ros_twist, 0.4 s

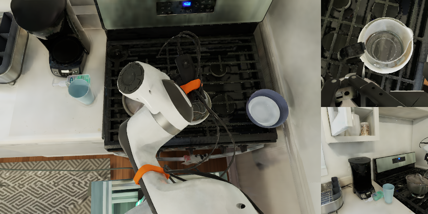R 360 -100 276, 19 -42 -89, -96 -26 -8, 88. Camera 102 -12 971, 32 -1 -95, -3 -100 0

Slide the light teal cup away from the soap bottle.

twist: {linear: {x: -0.014, y: 0.276, z: -0.016}, angular: {x: -0.59, y: -0.13, z: 0.67}}
gripper: {position: 0.088}
